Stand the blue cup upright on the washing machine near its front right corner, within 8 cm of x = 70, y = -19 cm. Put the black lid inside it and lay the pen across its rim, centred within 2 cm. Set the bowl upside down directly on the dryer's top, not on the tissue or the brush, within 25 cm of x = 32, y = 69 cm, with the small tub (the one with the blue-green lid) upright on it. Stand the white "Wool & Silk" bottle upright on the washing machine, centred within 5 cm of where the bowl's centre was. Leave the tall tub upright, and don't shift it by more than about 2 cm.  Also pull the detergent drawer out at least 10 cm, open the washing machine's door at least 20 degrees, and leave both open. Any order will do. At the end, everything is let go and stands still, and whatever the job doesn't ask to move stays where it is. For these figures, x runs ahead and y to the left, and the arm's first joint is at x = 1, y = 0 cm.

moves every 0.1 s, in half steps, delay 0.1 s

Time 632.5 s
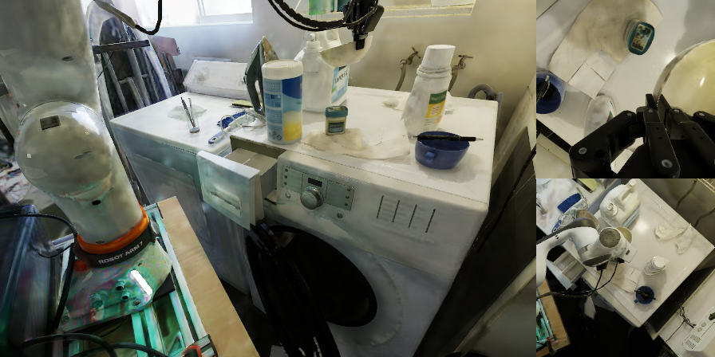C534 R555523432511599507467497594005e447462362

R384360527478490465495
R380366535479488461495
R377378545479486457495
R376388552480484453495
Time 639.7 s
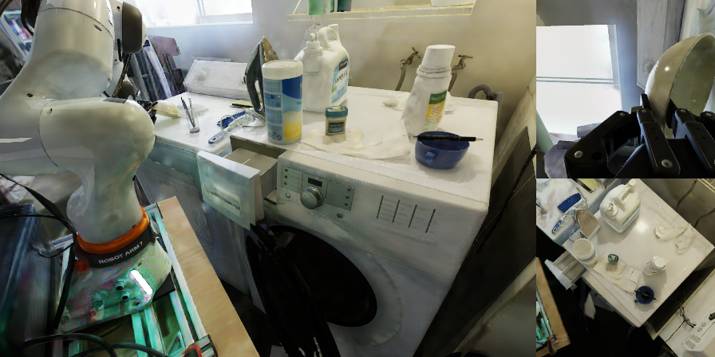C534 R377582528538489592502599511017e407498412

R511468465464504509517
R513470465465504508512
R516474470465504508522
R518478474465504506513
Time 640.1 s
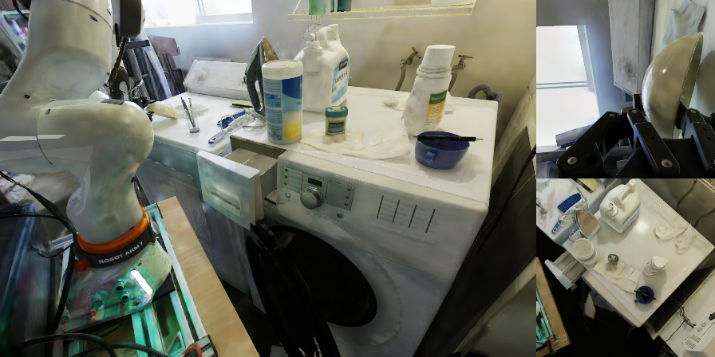C534 R375583525538511592493599491035e411490408

R517482478467504506523
R519488480467504506516
R518494484467504506521
R518498488469504504512
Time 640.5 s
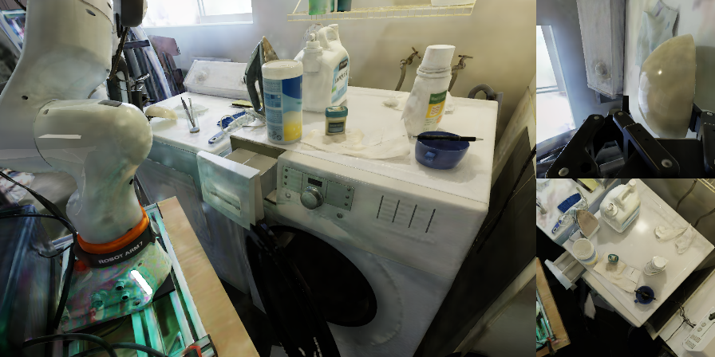C534 R375587523536531588485595472058e415486405

R517502492471502504520
R517506496473502503512
R517510496476502501513
R516510498478504501508
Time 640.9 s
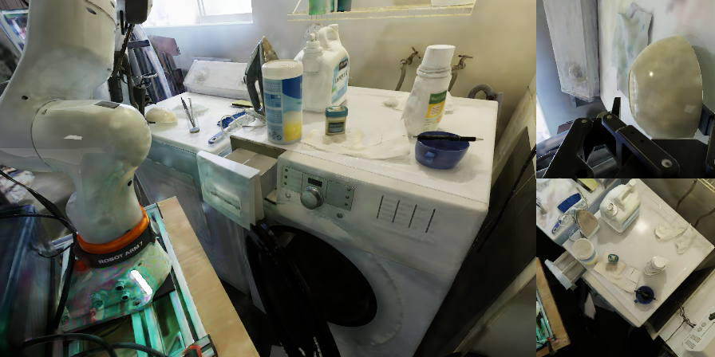C534 R376591522533546583480589459078e418485405

R512512500482504500507
R510512499484504498500
R509510495488502496500
R507508491490502497500
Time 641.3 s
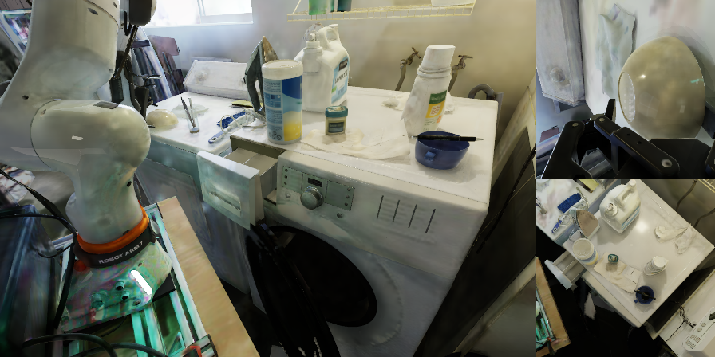C534 R375595521531554578477584452084e420485405

R504502482493504495500
R501496474493504493500
R499490464495504493500
R498484453497502492500
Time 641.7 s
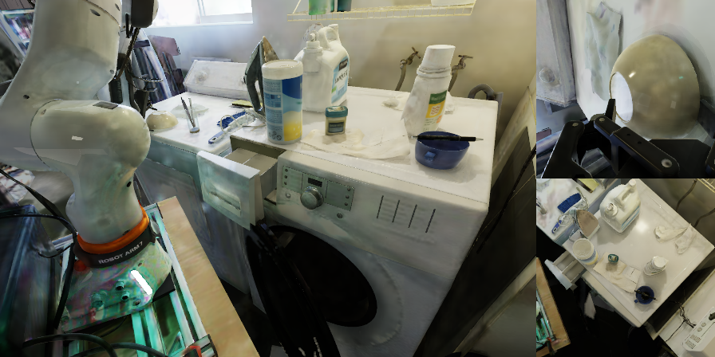C534 R373598519530557577475582449084e420486406

R503484448497504490500e487470474
R507484444499504490500
R514482455499506490500
R520480468501506490500
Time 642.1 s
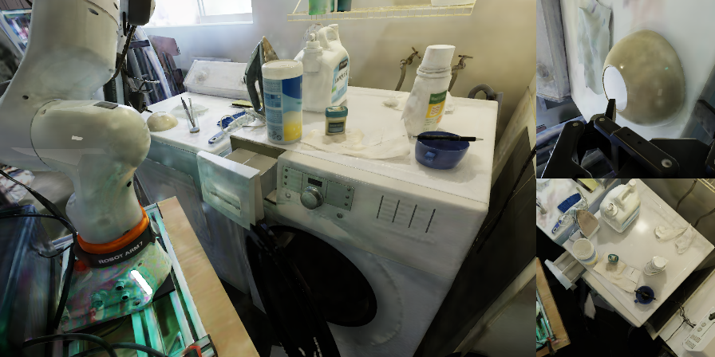C534 R369599513528559576476581446084e419485405

R525472481503506490500
R528468489505508491500
R528468489505508491500
R528468489505508491500
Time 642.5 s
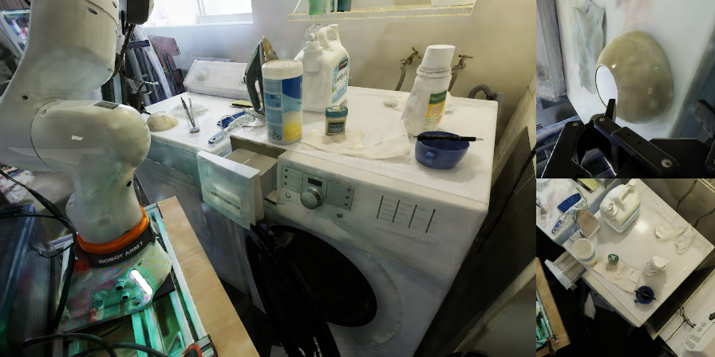C534 R370600512529559575476581446084e418484404

R523470491505506491500
R515478492503504492500
R507488495
R500496498
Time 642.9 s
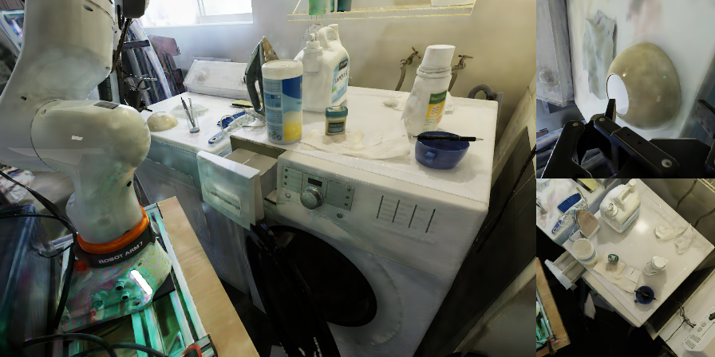C534 R373596511533556576477583449084e418482402

hold
R498506502
R497506504
R497506504
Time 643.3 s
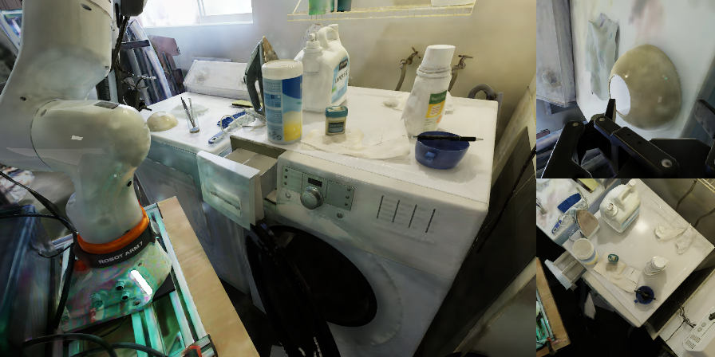C534 R373595510533556576478583449084e418481402

R497506504
R497506504
R497506504
R497506504
R497506504
R497504504
R497502506
R497500506
R499500504
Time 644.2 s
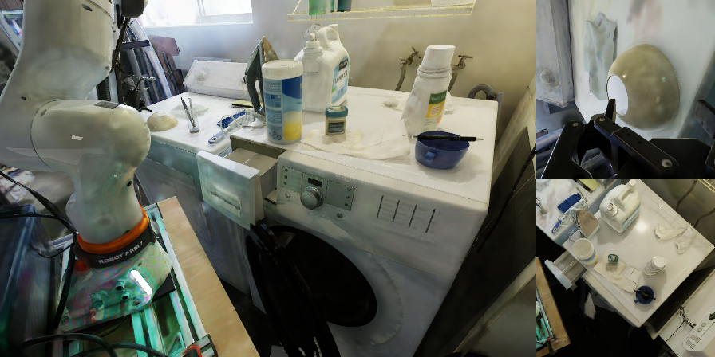C534 R373596511533556576478583448084e418482402

hold
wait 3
R510498487502502502500
R519496474501506504500
R549494446501516510500
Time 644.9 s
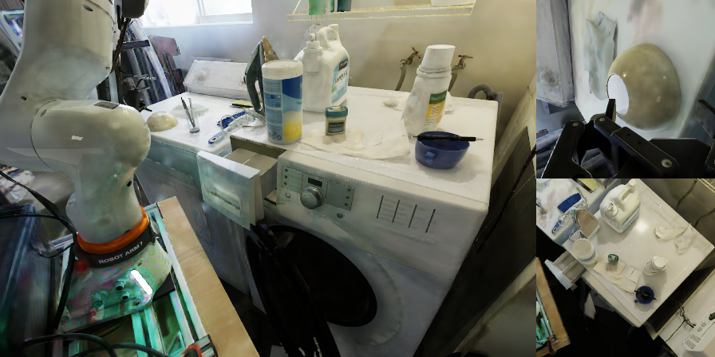C534 R373596511533557575477582448084e419481402

R579490422498524514500
R612474398496534518500
R632456382494540517500
R641436377492546517500
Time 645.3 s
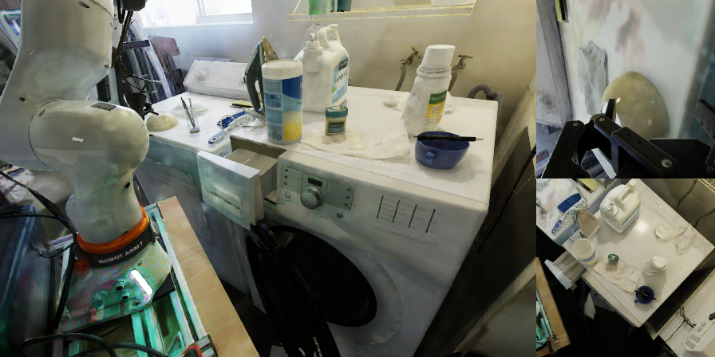C534 R385597501540562567464578449084e421476396

R643422375490548517500
R641406381492550515500
R638398387492550513500
R635390393492550511500
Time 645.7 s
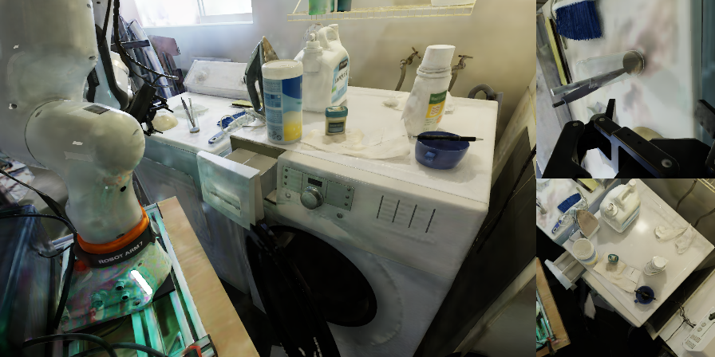C534 R405588487550571549444570455084e421465380

R634386398494550511500
R633382404496548512500
R635382411501546510500
R636382415503546510500
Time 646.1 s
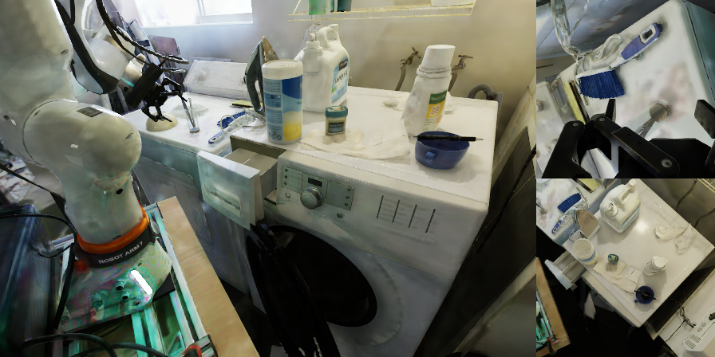C534 R424573474556577529430563468084e415458361

R636386419505544511500
R639388421507544511500
R641392422507544509500
R641396424507542509500
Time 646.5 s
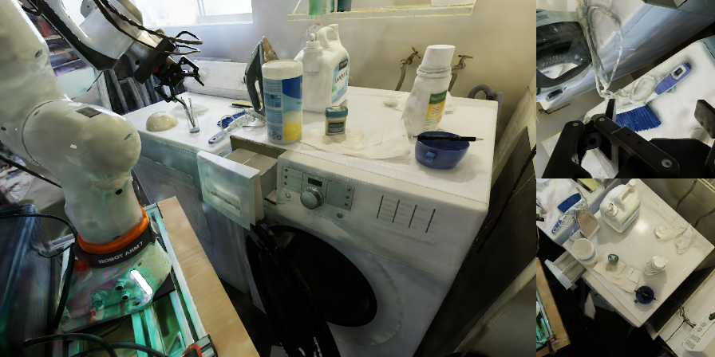C534 R444558465557581516420559486084e410456346

R641400426509542509500
R642406430511540511500
R642408434511538511500
R645410438513536512500
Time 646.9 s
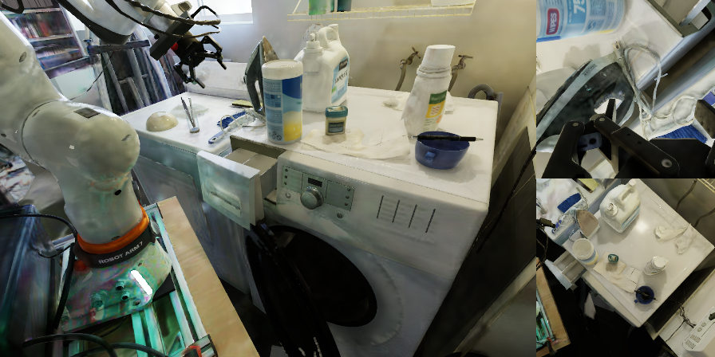C534 R466545455554584508416554504084e409456338

R645414442513536512500
R646420444515534512500
R648424447517534512500
R652430449519532511500
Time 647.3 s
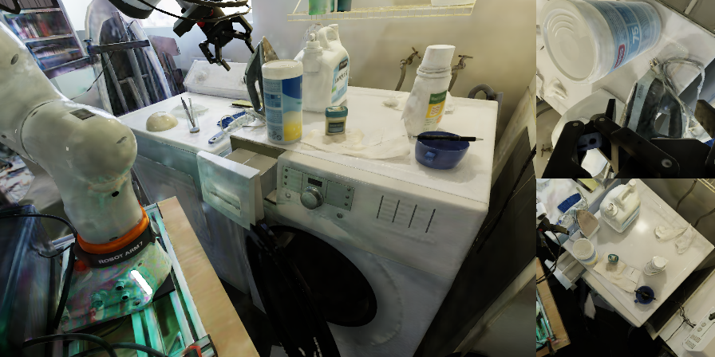C534 R488534447550586504415548522084e410456336

R654434451519530511500
R655442456519530511500
R660448462521528511500
R666454467523526511500
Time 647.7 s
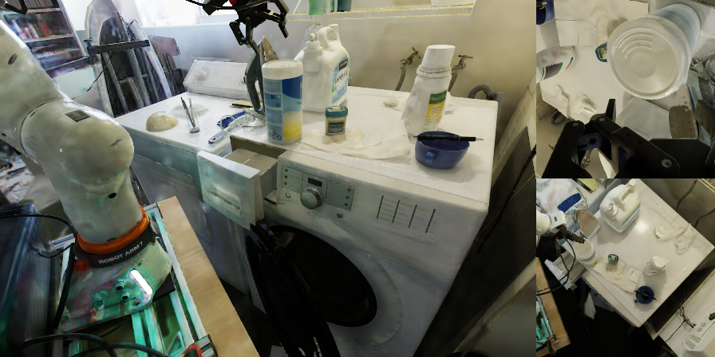C534 R511525439547588504418542538084e414455337

R671458470525524509500
R675462472525524507500
R679466475527522508500
R680470477528522506500
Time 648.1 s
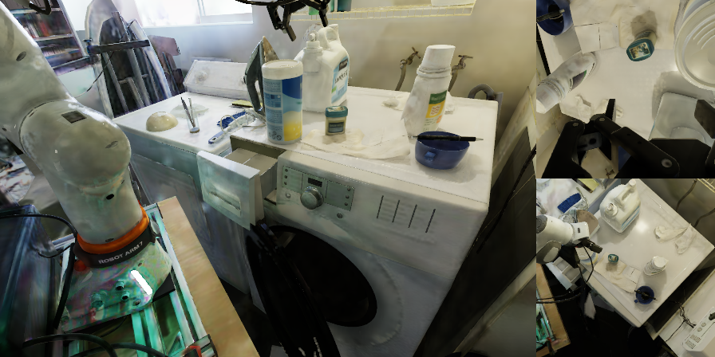C534 R534520432542590509421532552084e422455342

R684474478528522506500
R687478476528520504500
R691482476528520504500
R693488477528520504500
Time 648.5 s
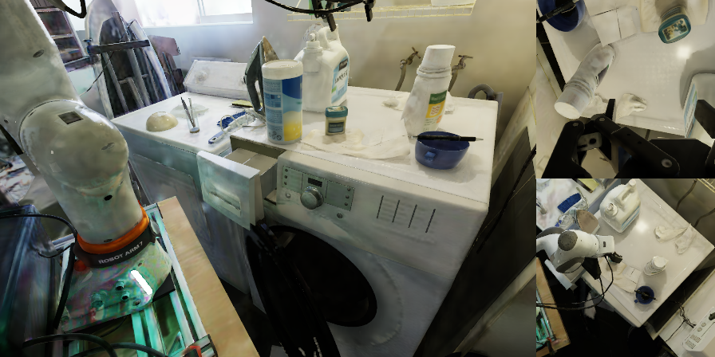C534 R559518427539591517425520564084e434457350

R694492479526520501500
R692500483526520501500
R690506484524518499500
R667514489520516501500
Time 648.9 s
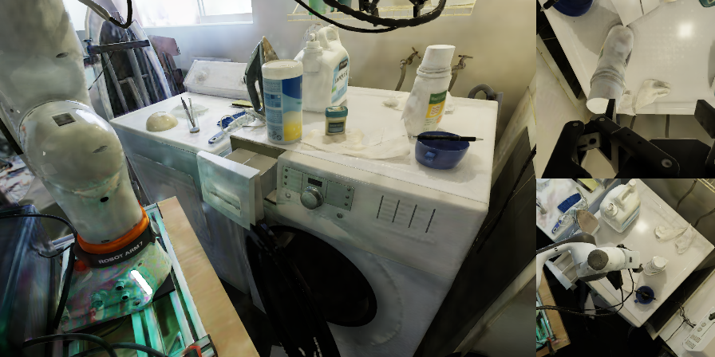C534 R583519424537589527431507572084e448462359

R644516493516514500500
R609516498512512502500
R580514502510510501500
R552502505506506501500
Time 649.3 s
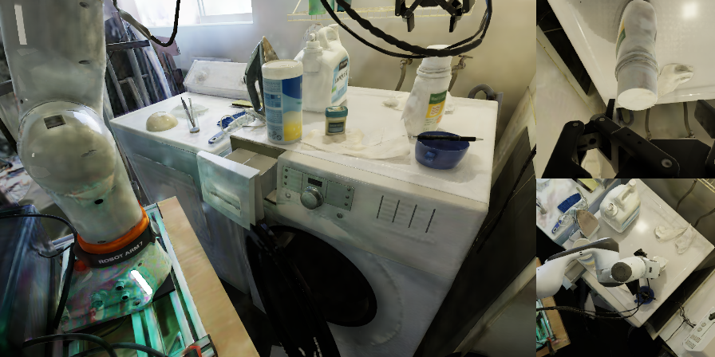C534 R600524423538587531435501576084e460470365

R530492502
R518484498
R511482493
R509482491
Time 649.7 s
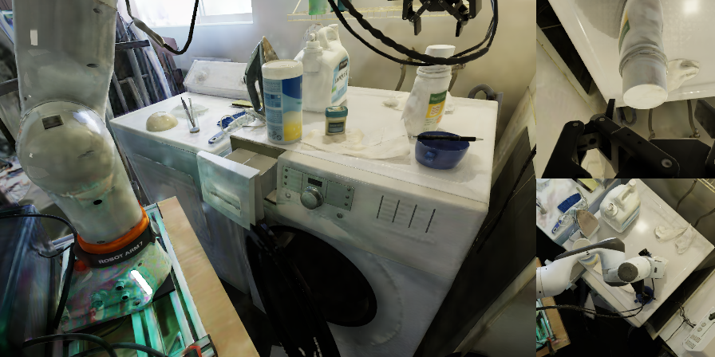C534 R603525424538587531436501577084e464472367

R507484491
R507488491
R505494495
hold
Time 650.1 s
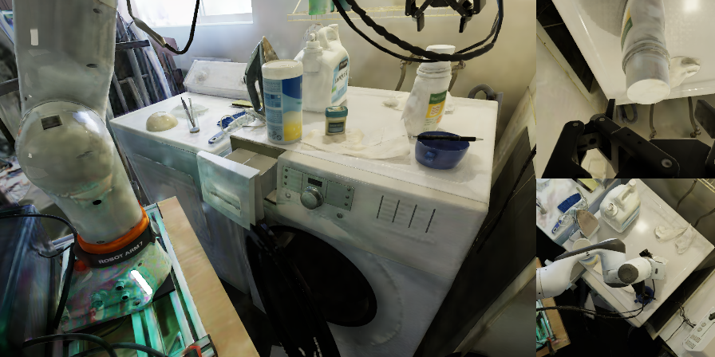C534 R604523423538587532436500577084e464473366

hold
hold
hold
R505516505
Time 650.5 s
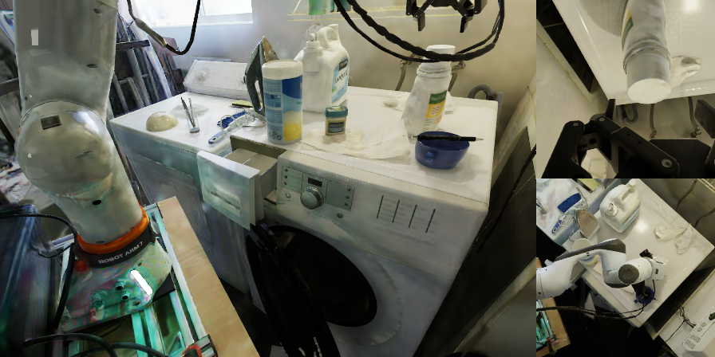C534 R604524423538587532436500577084e465473367

R511530511
R516546516
R524554519
R530552518
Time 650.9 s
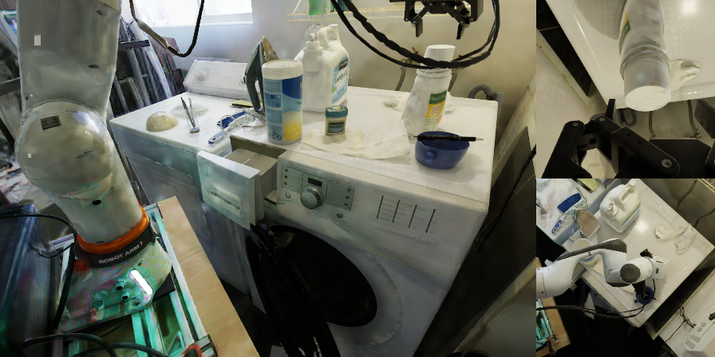C534 R604529425536588531436499577084e466475368

R532546518
R530536516501502494500
R528528514501502494500
R525520511501502494500
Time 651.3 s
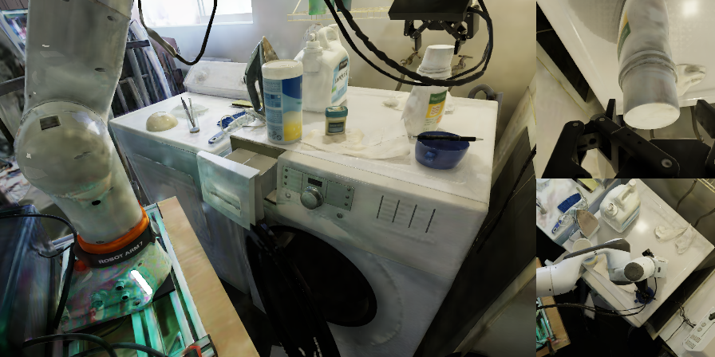C534 R607537427536588531436499577084e470478369

R523516511503502494500
R519508509503502494500
R515502506503502494500
R512496504501502494500
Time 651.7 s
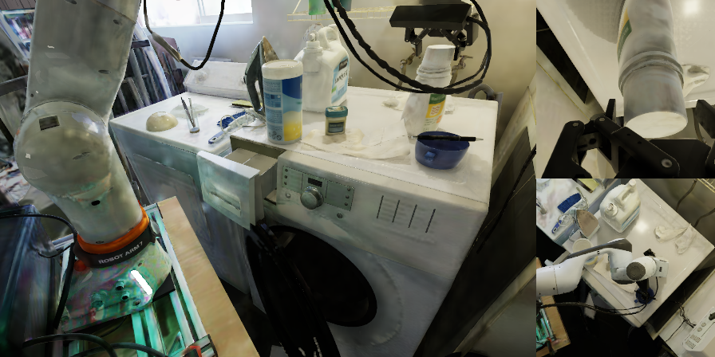C534 R609539428536588531436499577084e471480370

R510494503501502494500
R508494501
R508496501
R506498501
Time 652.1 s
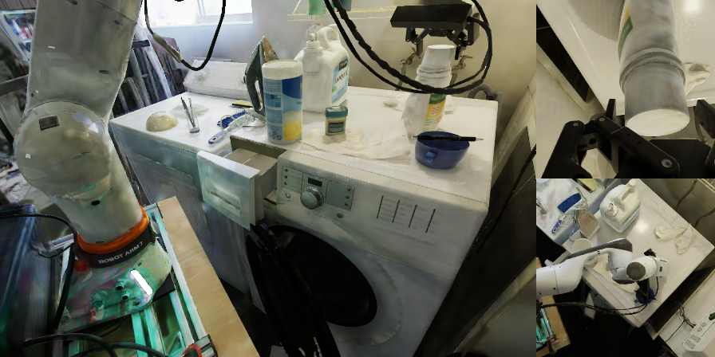C534 R610538428538587532437499577084e471480370

hold
hold
hold
R496502497
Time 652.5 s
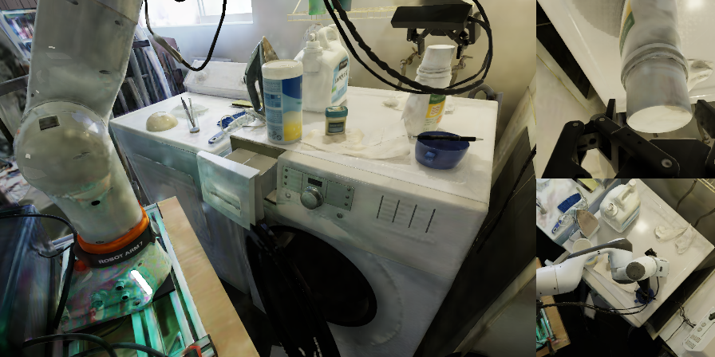C534 R610538429539587532437500578084e472480370

R496502497
R496502497
R496500499
R496500499
R496498499
